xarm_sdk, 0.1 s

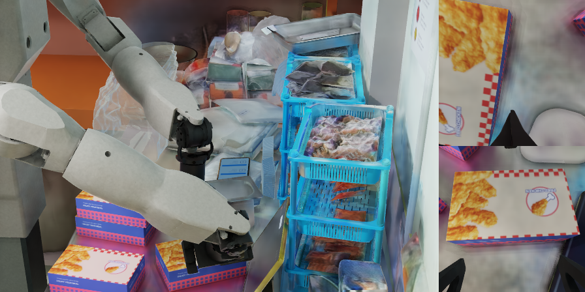R 561 -279 98, -27 64 -72, 92 39 1, 90. L 497 -121 89, -4 -12 -99, -57 82 -7, 0. Camera 685 -1462 938, -8 89 -44, 100 9 0
right.set_servo_cartesian([561.4, -279.0, 98.1, 179.2, -44.1, 113.6])
right.set_gripper_position(849)
left.set_servo_cartesian([496.8, -121.2, 88.6, -175.8, -5.8, -145.3])
left.set_gripper_position(0)

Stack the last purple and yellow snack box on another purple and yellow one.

right.set_servo_cartesian([567.2, -279.9, 95.8, 179.3, -43.8, 114.0])
right.set_gripper_position(850)
left.set_servo_cartesian([501.0, -120.0, 88.3, -175.9, -6.2, -144.3])
